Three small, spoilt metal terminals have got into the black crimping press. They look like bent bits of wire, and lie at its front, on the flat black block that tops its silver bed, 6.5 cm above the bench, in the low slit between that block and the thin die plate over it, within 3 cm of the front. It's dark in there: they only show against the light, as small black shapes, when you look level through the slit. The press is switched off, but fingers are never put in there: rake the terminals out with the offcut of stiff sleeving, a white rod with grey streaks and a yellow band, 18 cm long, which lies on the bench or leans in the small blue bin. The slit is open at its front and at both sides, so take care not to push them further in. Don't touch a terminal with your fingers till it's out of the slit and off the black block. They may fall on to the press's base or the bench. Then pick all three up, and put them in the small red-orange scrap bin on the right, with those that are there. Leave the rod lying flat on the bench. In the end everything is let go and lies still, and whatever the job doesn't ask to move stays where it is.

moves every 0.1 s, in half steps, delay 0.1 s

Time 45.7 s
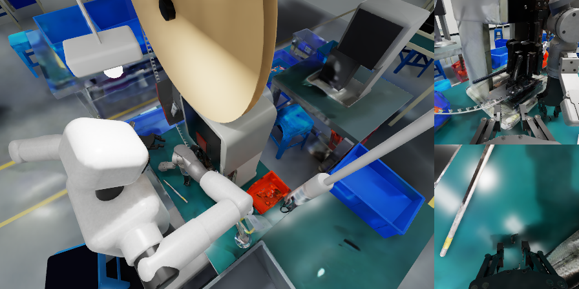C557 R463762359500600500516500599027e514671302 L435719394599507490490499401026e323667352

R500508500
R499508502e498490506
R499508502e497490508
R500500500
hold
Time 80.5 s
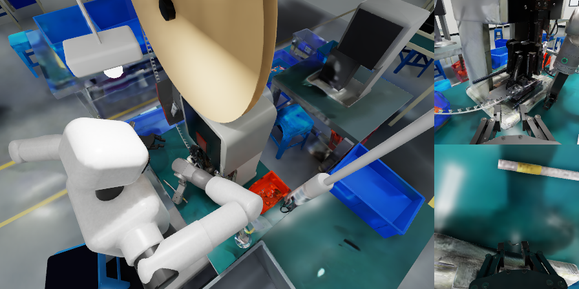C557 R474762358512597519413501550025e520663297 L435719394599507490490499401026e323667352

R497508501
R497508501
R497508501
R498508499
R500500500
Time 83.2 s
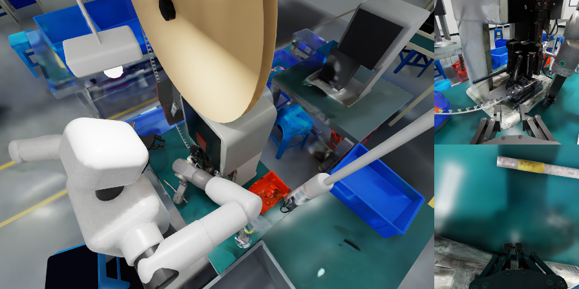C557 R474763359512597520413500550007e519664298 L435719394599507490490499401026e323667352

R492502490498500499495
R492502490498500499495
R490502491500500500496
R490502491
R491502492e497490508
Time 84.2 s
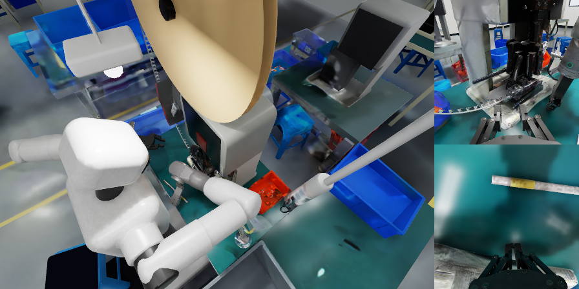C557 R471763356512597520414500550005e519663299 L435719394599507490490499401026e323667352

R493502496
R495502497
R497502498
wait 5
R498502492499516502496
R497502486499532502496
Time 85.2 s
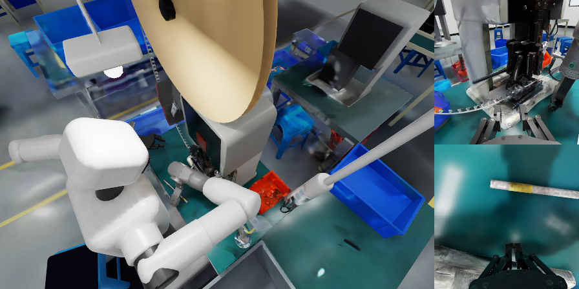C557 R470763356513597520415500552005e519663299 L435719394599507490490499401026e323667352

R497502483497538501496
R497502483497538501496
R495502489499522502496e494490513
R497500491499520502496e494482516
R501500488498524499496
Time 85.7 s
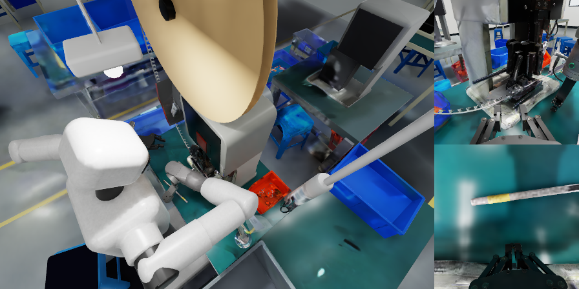C557 R469763353516598515433500574005e517666300 L435719394599507490490499401026e323667352

R499500490498524499496
R498496496500512500514
R498492499500504500509e498474511
R500488500500500500519e498466513
R507484507503498499512
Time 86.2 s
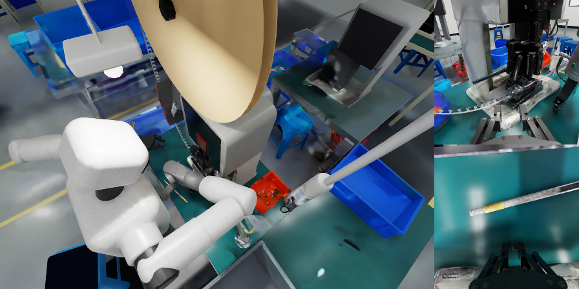C557 R469763351518598511443501582016e516664302 L435719394599507490490499401026e323667352

R502488504499486502509
R501492503494474506500
R502494504493470507500
R506494506494472506500e504470501
R504494505494472506500e501470503
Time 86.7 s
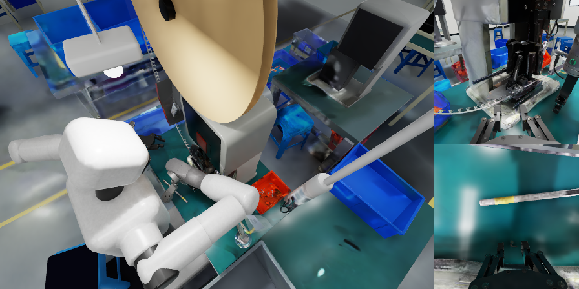C557 R468761350512599510428501570026e517659302 L435719394599507490490499401026e323667352

R504494505494470506500
R502494504494470506500
R504494505492470504500
R506494506492470504500
R503494507494470506500e502502497
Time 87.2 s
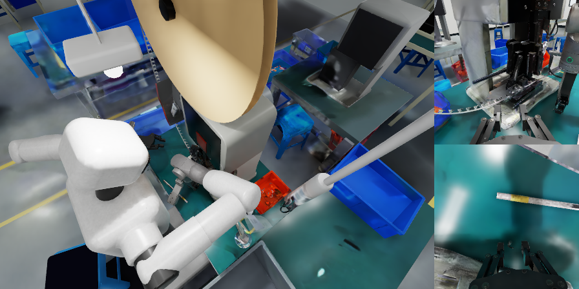C557 R467760350504600504412501547026e517654302 L435719394599507490490499401026e323667352

R504496505498482503500e504508493
R502498504
R502498504
R502498504
R502498504
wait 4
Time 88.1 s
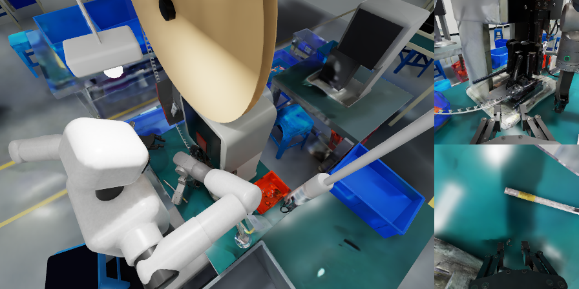C557 R468760351501600503407500537026e518655302 L435719394599507490490499401026e323667352

R502502501500502500500
R503506502499504502500
R504508501
R503508499497504501500
R502508497e501520496
R501510498497502501500e502522494
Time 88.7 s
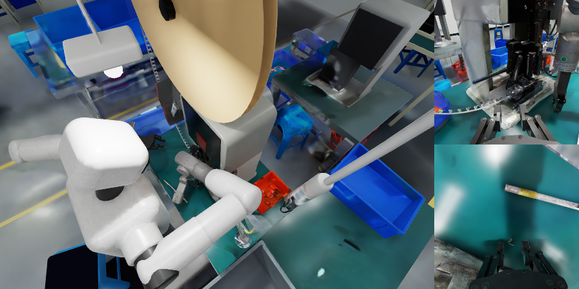C557 R469761352501600502408500539026e518656302 L435719394599507490490499401026e323667352

R501510498
R503508499497502501500
R501506498
R498506499
R497508498
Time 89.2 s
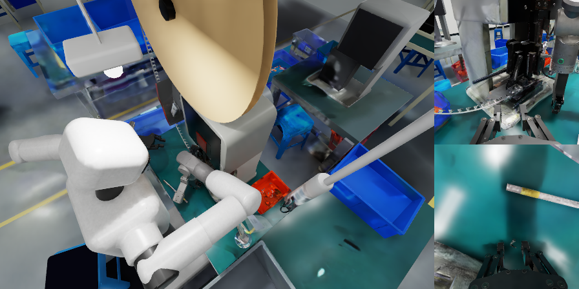C557 R470763352500600501409500541026e518659301 L435719394599507490490499401026e323667352

R498510496
R497510498
R500500500
hold
hold
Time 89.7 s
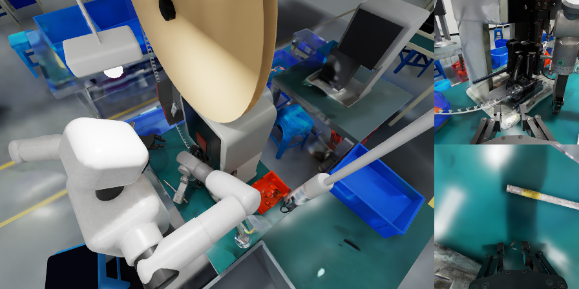C557 R470763352500600500409500540026e518659301 L435719394599507490490499401026e323667352

hold
R500504500500500500490
R500508500500500500490
R498510499500500500493
R497510498500500500493
R495510497500500500494
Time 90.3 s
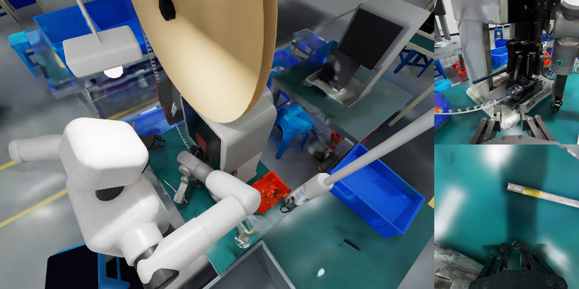C557 R470764352501600501409500541016e518659301 L435719394599507490490499401026e323667352

R498506496500500500486e502516494
R496506495500500500489e502516494
R500500500500500500504
R500500500
hold
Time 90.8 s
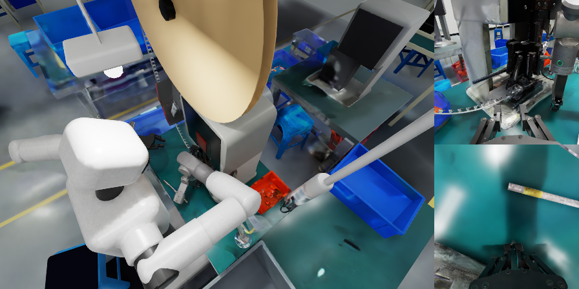C557 R470764352501600501409500540008e518661300 L435719394599507490490499401026e323667352

hold
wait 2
R497498498
R498496496
R497496493501500498506
R499496494501500498506
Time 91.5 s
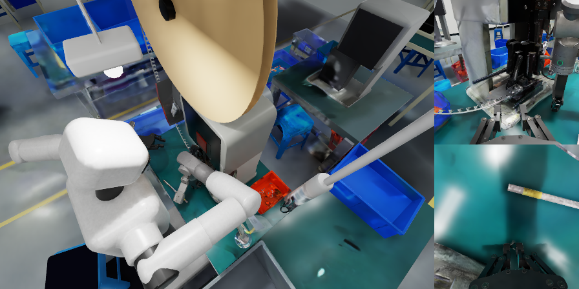C557 R470763352501600501408500540011e518661300 L435719394599507490490499401026e323667352

R499498494
hold
R503502499
R504504501
R503504499
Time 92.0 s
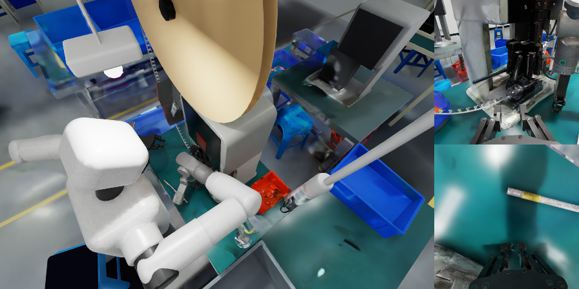C557 R470763351501600501408500540015e518660300 L435719394599507490490499401026e323667352

R500506500
R500506500
R500506500
R500500500
hold
R500498500
hold
R500502500500500500496
R500506500
R500506500500500500495
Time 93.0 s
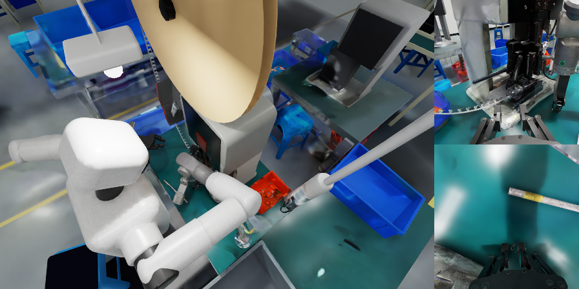C557 R470764351501600501408501540013e518661300 L435719394599507490490499401026e323667352

R498504499
R498504499500500500490
R498504499500500500491
R498504499500500500494
R498504499500500500494
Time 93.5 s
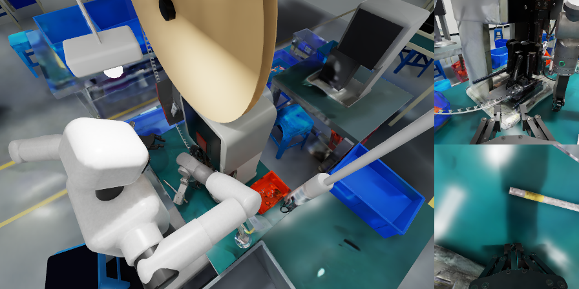C557 R470764351501600501408501540007e519661299 L435719394599507490490499401026e323667352

R498504499500500500494
R498504499
R498504499
R498504499
R498504499
R498504499
R472474484505502513494
R444442469509504526494
R455424463507514529494
R475424462505522528494
R497430464503528524494
R506434466500530522494
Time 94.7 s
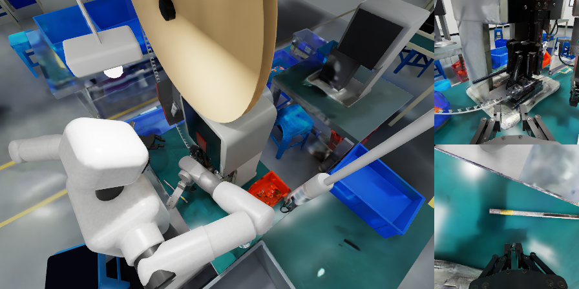C557 R461750343481598507416480550007e527657286 L435719394599507490490499401026e323667352

R517438468498532521494
R525438471498534518494
R532440474498534518494
R538440472498534518494
R545440472496534517494
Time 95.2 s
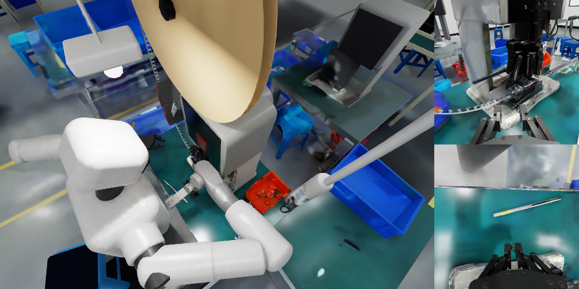C557 R466734334465593512439468573007e532652263 L435719394599507490490499401026e323667352

R550438473497534515494e495468403
R557434473500532514494
R562432472502532516494
R569428472503530514494
R575426471505528513494
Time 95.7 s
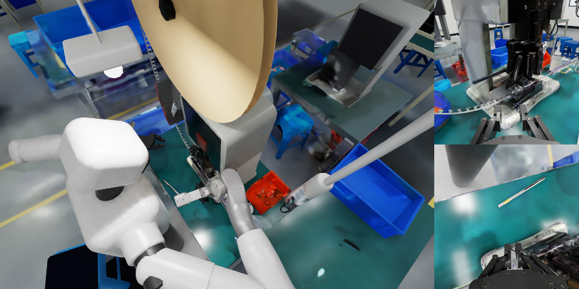C557 R478718327456587521468463587007e530647238 L435719394599507490490499401026e323667352

R579424472509526511494
R585424470512524508494
R553454483508514503494
R521484497504506498494
hold
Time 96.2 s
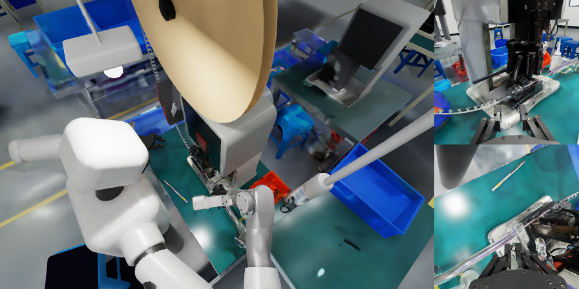C557 R494703320454582534486455588007e521646219 L435719394599507490490499401026e323667352

hold
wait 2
R508502506500502500494e501502503
R532508521500510500494e508506513
R564520541497522501494e517512526
R592532557496532502494e523520537
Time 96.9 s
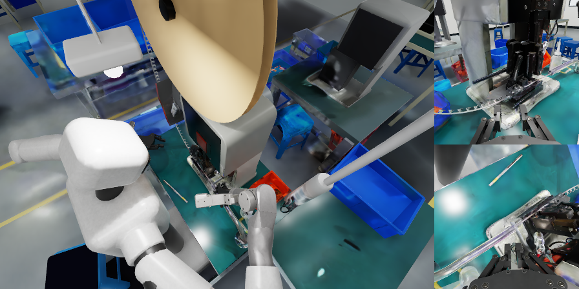C557 R499704323457582537491455589007e522647220 L435719394599507490490499401026e323667352

R613546569495540504494e526532547
R627562573495548504494e526544554
R635578572494554506494e523554559
R636594560492556509494e519564561
R628610546488556511494e512574561
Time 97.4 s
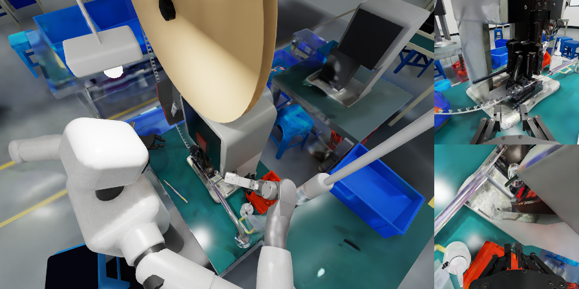C557 R531718341473583548528459587007e528656232 L435719394599507490490499401026e323667352

R615626527487556513494e504580555
R595634509486554514494e495578547
R574634490486548514494e489572538
R554620481487540513494e484562530
R532598478488532511494e485550522
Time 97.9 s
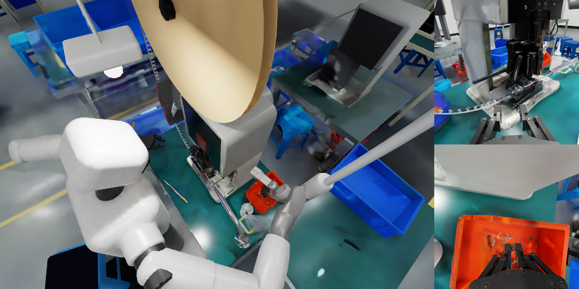C557 R558748344488587547569473568007e528673244 L435719394599507490490499401026e323667352

R513562485493520507494e489530512
R502526494498506503494e495512504
R500506500
hold
hold
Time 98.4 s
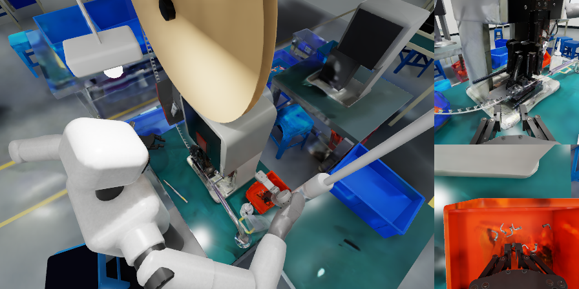C557 R561758341490589545577479560007e526679246 L435719394599507490490499401026e323667352

hold
hold
hold
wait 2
R498498499500500500520
R498496499500500500520
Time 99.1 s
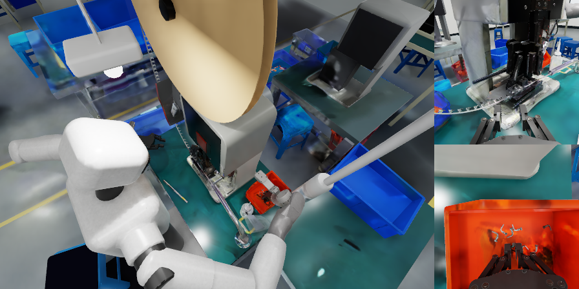C557 R561758342490589545577479560009e526679246 L435719394599507490490499401026e323667352

R501494498500500500516
R501492498
R499474497
R498456496
R498432496
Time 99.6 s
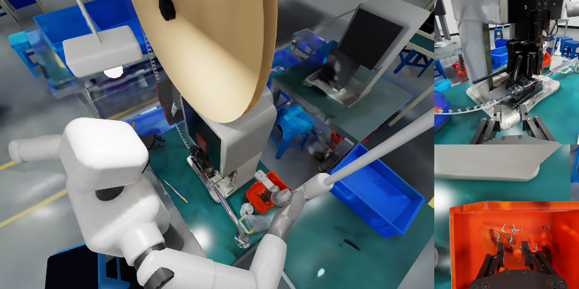C557 R560755341489589544577479561026e527678245 L435719394599507490490499401026e323667352

R497416498
R497404498
R495398497
R499436497
R502476501e504480493
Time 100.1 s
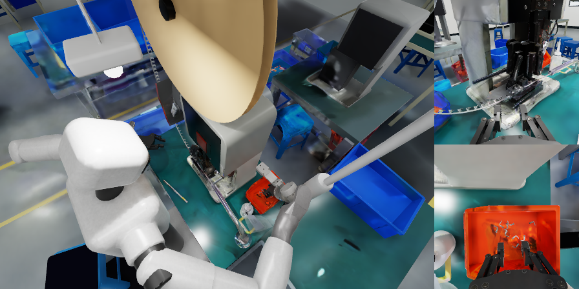C557 R559735340489589544577479561026e528671241 L435719394599507490490499401026e323667352

Re504486498
hold
hold
hold
hold
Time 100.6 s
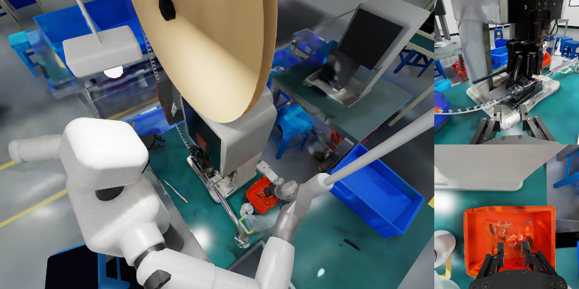C557 R559733340489589545577479561026e529669240 L435719394599507490490499401026e323667352

hold
hold
hold
hold
hold
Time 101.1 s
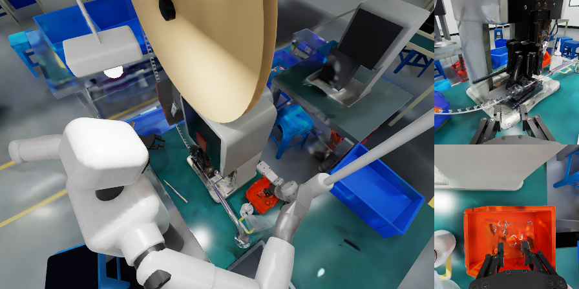C557 R559733340489589545577479561026e529669240 L435719394599507490490499401026e323667352

hold
hold
hold
hold
hold
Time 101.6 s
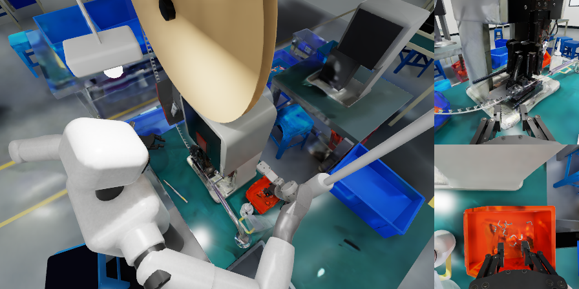C557 R559733340489589545577479561026e529669240 L435719394599507490490499401026e323667352

done
